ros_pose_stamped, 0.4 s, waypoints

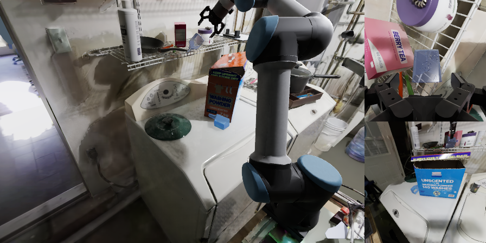R 774 -241 412, 58 22 -79, -69 -38 -62, 85. Camera -19 537 558, 64 -51 -57, -61 -79 2
pose: {position: {x: 0.7742, y: -0.2414, z: 0.4119}, orientation: {x: -0.807, y: 0.492, z: -0.202, w: 0.258}}
gripper: {position: 0.0849}

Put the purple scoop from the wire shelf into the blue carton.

pose: {position: {x: 0.7848, y: -0.2370, z: 0.3918}, orientation: {x: -0.807, y: 0.495, z: -0.201, w: 0.253}}
